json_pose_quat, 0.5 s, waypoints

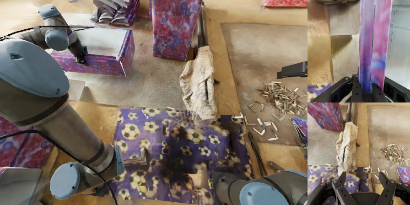R 376 -403 464, 45 -2 -89, 2 -100 3, 87. L 624 509 215, 6 1 -100, 100 -2 6, 16. Camera 77 7 802, 45 8 -89, 9 -99 -4
{"right": {"position": [0.376, -0.403, 0.464], "rotation": [0.011, 0.972, 0.011, 0.233], "gripper": 0.087}, "left": {"position": [0.624, 0.509, 0.215], "rotation": [0.017, 0.713, 0.701, 0.024], "gripper": 0.016}}

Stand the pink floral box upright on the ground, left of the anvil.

{"left": {"position": [0.713, 0.574, 0.188], "rotation": [0.024, 0.698, 0.715, 0.030], "gripper": 0.000}}
